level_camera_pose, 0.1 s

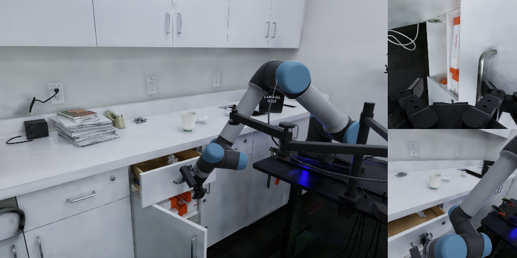R -17 617 1066, -34 82 46, -50 -57 65, 85. Camera 457, 0 30 95, 100 -1 0
R496654517466582546450443565085

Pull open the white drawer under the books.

R498654513466582546450443565085
